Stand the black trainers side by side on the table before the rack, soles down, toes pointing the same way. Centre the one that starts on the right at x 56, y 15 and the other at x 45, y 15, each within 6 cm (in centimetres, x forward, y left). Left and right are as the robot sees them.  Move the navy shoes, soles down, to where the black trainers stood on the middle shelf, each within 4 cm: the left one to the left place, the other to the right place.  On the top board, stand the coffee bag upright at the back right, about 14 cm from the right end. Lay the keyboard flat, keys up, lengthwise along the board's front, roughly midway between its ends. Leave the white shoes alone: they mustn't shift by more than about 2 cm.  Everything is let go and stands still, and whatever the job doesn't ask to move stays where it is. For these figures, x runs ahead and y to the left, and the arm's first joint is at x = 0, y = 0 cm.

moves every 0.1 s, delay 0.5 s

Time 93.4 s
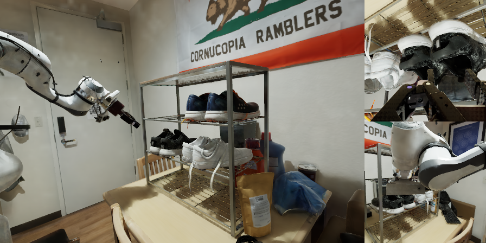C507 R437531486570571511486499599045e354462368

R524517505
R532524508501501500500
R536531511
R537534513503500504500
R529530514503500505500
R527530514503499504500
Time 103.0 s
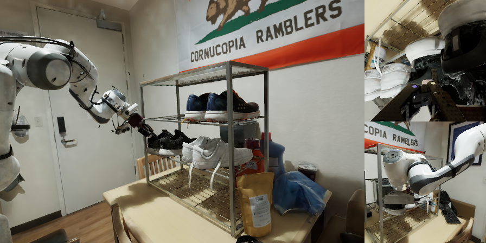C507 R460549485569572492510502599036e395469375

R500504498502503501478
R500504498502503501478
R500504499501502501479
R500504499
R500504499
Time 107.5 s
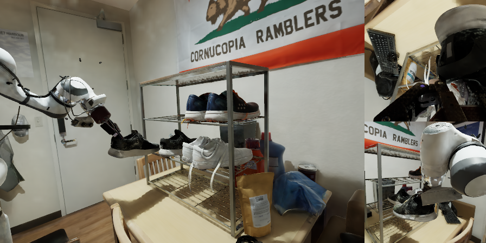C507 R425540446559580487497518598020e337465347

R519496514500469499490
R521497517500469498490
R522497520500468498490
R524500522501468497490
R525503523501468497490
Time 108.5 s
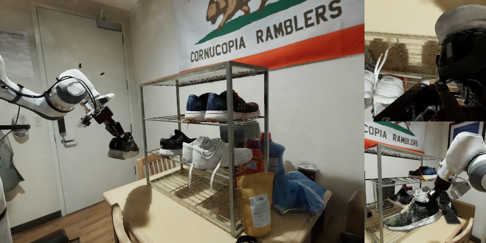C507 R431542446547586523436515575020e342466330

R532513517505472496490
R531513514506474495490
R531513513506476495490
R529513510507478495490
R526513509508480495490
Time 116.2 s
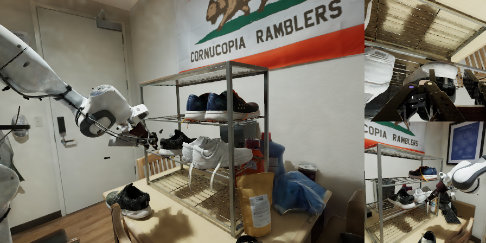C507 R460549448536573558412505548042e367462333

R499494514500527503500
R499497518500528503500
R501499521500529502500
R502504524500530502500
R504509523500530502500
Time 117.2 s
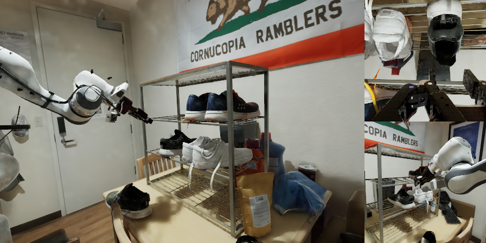C507 R457522466572560536452505588042e334467360

R513531491499516506500
R513533487499515506500
R512533486499513507500
R511532486499513507500
R510531487500512507500
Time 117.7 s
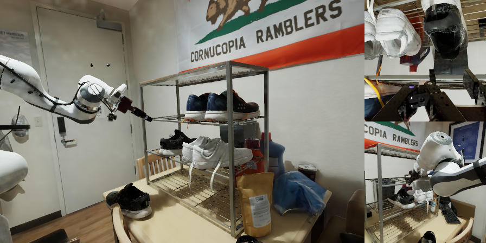C507 R457522473579558521470506595042e328473374

R510531487500512506500
R509530487500511506500
R508527487500510506500
R507524488500510506500
R506522488500509506500
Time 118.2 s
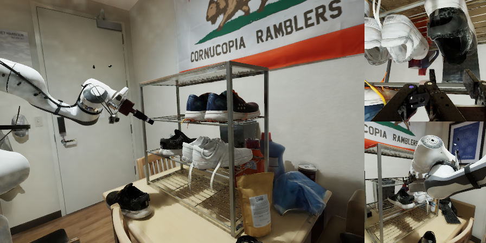C507 R459526472580559515477506597042e328475379

R505521488500508506500
R505521488500508505500
R505522488500508505500
R505519491500506505500
R503513495500504504500
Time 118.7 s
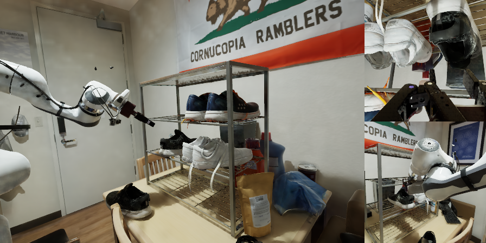C507 R460528472580559512480506598042e328475381

R501507498501502503500
R499503501
R498501503
R498501502
R498500502
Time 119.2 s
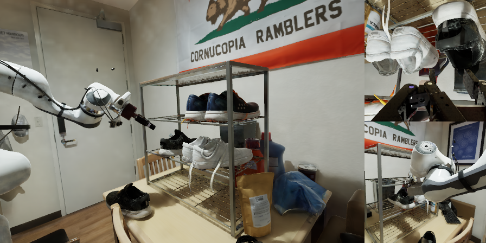C507 R462532469579561506487507599042e329475382

hold
hold
hold
hold
hold
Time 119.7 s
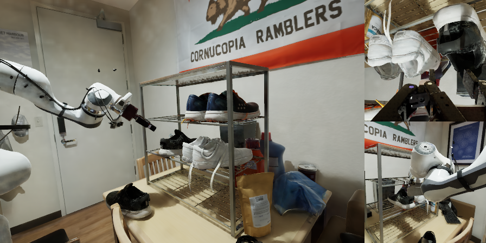C507 R462533469578563506488505599042e330475382

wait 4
R513508502500501498500
R525515506500503496500
R527515507500503496500
R535518509501503495500
R539519509501502495500
R533514508501501495500
R532516506501501495500
R530515505501500495500
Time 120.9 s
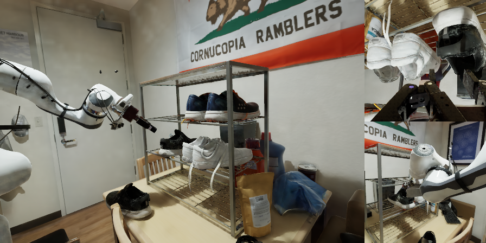C507 R463536470577563505489506599042e332475384

R523511506501500496500
R522512504500500496500
R519512503500500496500
R516509503501500496500
R512506503501499496460
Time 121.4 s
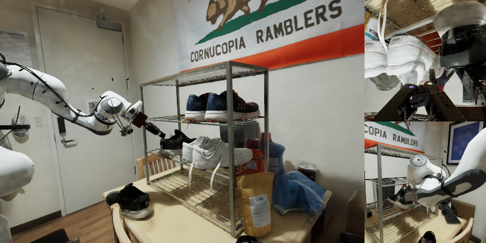C507 R474544471578563503491506599042e338478393

R508503504500499497460
R506502504500499497462
R506501503500499497471
R506500502500500497480
R505500503500500497484
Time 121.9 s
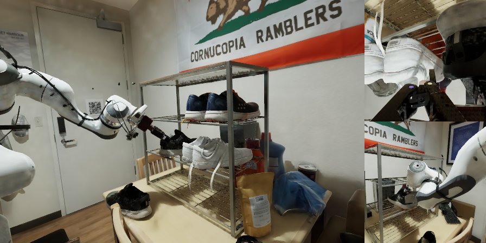C507 R480549471578562503492506600038e342479398

R504500503501500497484
R503500503501500498485
R503500503
R502500502
R502500502
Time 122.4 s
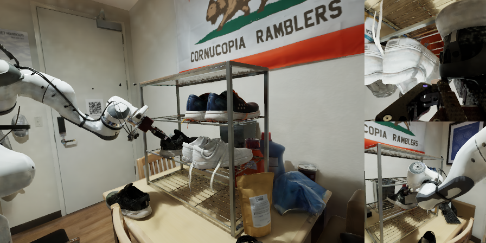C507 R480549471579562503492506599015e342480399

R502500502
R498499499
R494498496
R492498494
R489497492
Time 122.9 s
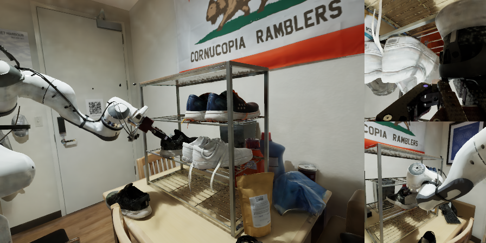C507 R481549471580560503492506599015e342480399

R487496491
R485495489
R485495488
R487494489
R490494490
R493494491
R494494492
R495494493
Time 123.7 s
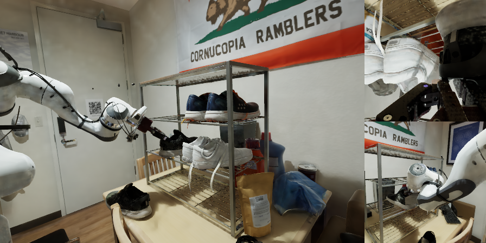C507 R479549470580560503492506600015e341480399

R495494493
R496494494
R497495496
R499498498
hold
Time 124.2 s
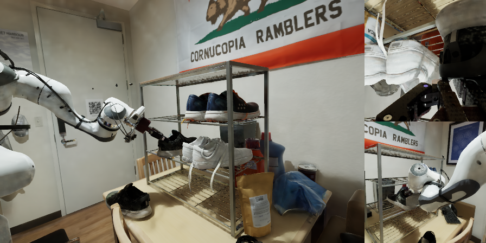C507 R477549469580560503492506599014e339480397

hold
hold
hold
hold
R501500501499499500521
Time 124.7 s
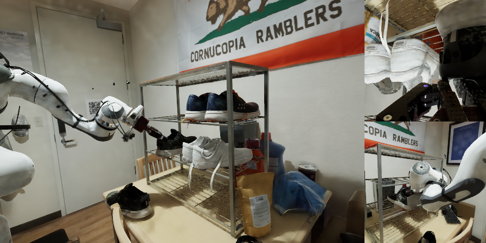C507 R476548468580560503492505600014e337479396

R501500501499499500521
R501500501499500500521
R501501500499500500513
R500502501499500500505
R500502500
R500502500
R500502500
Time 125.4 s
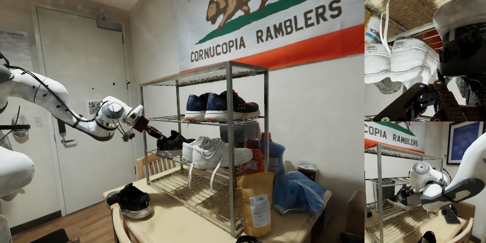C507 R476547468580560503492505600031e337479395

R500502500
hold
hold
hold
R501502500500501505500
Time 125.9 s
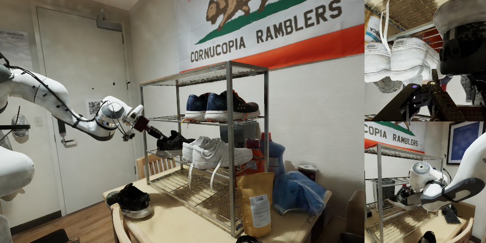C507 R476547468580560503492506599036e337479395

R502503499499501510500
R503506500500501513500
R502509502501501515500
R501512502502500516500
R498511503502500514500
R496509503502499511500
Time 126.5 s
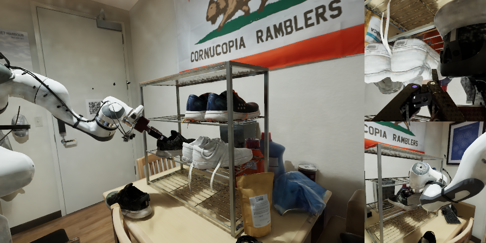C507 R477548467580561501493508599036e339479395

R495507502501499508500
R495506501501500506464
R495505501501500504464
R495505501501500504467
R497504500501500503476
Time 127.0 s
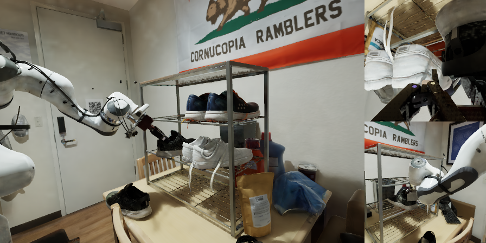C507 R479550467572569500494507600036e345475394

R498504498501500502480
R499503497500500502483
R499503497500500501484
R500503497500500501485
R500503497500500500486
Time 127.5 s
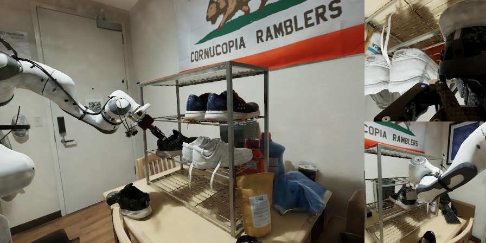C507 R478550468570572501493506600018e348473392

R500502497
R500502497
R500502498
R500502498
R500502498
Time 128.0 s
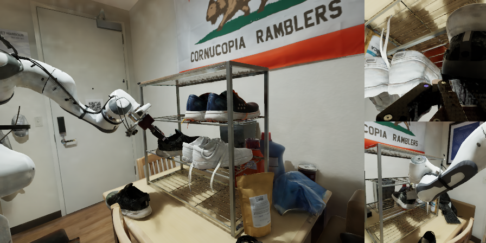C507 R477550468568573501493505600013e349473391

R500502498
R500502498
R500502498
R500502498
R500501498
R500501498
R500501498
R500501498
R500501498
R500501498
R500501498
R500501498
R497498497494498497490
R494494495488497494490
R490492490483495492490
R487490486480494490490
R486490482482494490490
R488491481486494491490
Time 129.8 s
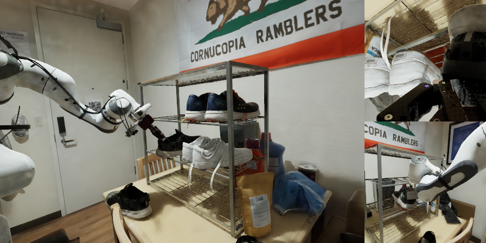C507 R477551468568573501492506600012e349473391

R492492483490495493490
R492484492494494493490
R491477500497492493490
R493477504499494493490
R496478507500495493490
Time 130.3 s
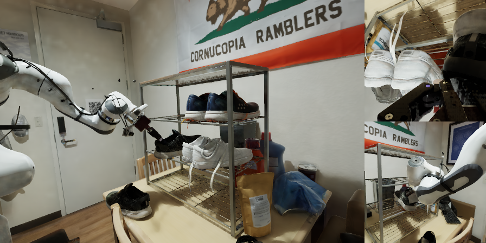C507 R473551465571570494486522596010e344474391

R501479509501496493490
R504480508501497493490
R505480507501497493490
R505479508501497493491
R503482507501498494491
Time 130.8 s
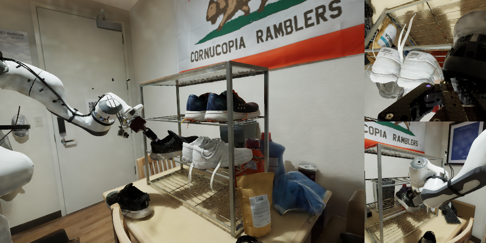C507 R469550461572569493481529594009e339474388

R501487506501499496491
R500493504
R500497502
hold
hold
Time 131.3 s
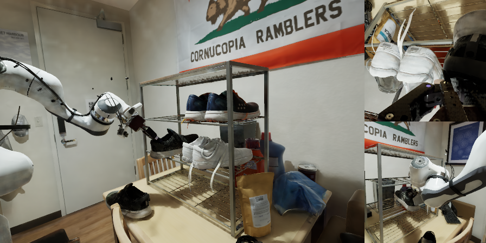C507 R469548462575566495479530593009e338474388

hold
hold
hold
hold
R491502490497497502491
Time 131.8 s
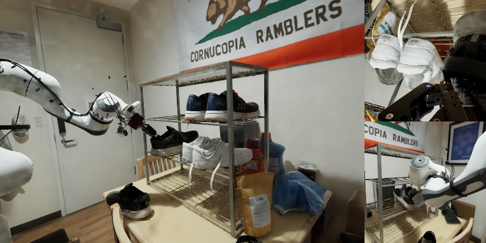C507 R469545463577564496479531593009e336475388

R481504479493495502491
R472507468490492504491
R465511460487490505491
R469513464488491505491
R467506466488488506491
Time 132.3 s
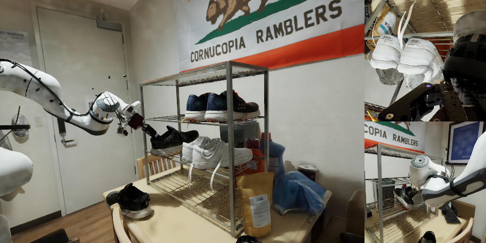C507 R469545463577564496480530593009e335475387

R465498467487484506491
R470495472489486505491
R468490473490482505491
R466488473491479506491
R464487472491475507491
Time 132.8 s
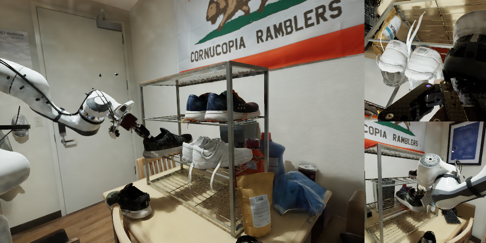C507 R461545455576565497471537588009e330473377

R463487473492473507491
R466492477493472507491
R469496481493472507491
R475499486494471507491
R480502490494471507491
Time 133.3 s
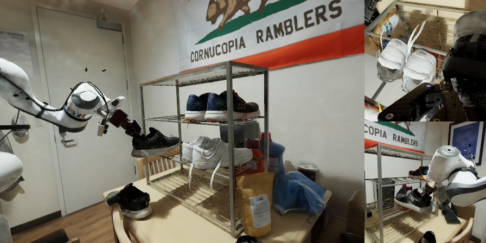C507 R452540447572569506452544576009e326471360

R485507494495470507491
R489511498495470508490
R493519503496469507490
R497525509497469507490
R502532516498468506490
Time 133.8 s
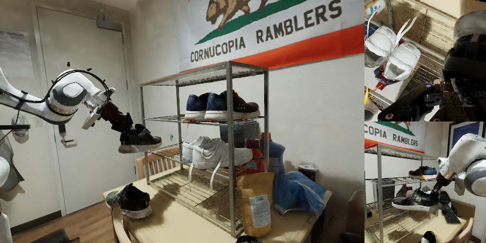C507 R443533441563574523428544554009e327470338

R507537521499468506490
R513538526501469504490
R517537529503469503490
R520533532504471501490
R523530534505472500490
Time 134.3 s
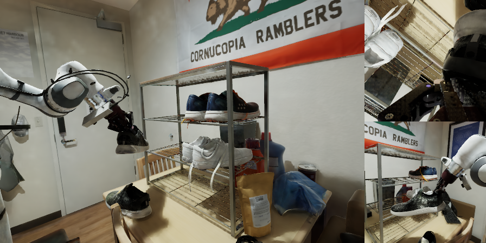C507 R443534440546580539411540522009e340468326

R523528534505475499490
R522528533505476498490
R520529530505478498490
R517530528505479498490
R514532527505481499490
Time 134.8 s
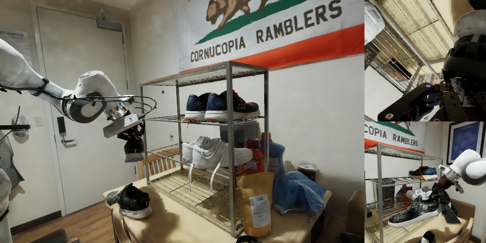C507 R450544445529579554407537495010e359464325

R511533526506482500490
R509537526507483501490
R507540526508484502490
R501530522507488502490
R497531521507489502490
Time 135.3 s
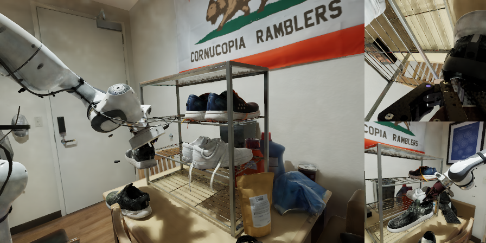C507 R460554452514575565411539474010e382465329

R496534520507489502490
R497539520506489502490
R496544519506489502490
R494547519505489501490
R492543519505489501490
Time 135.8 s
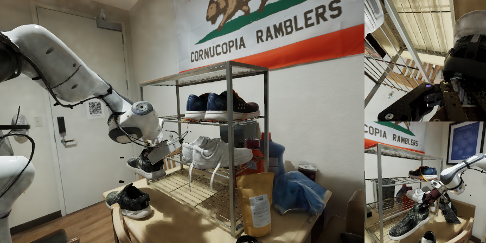C507 R467569457503572570416540463009e402471333

R490542518504491500490
R489538517504492500490
R489533516504493500490
R489528515503494500490
R491523515503495499490
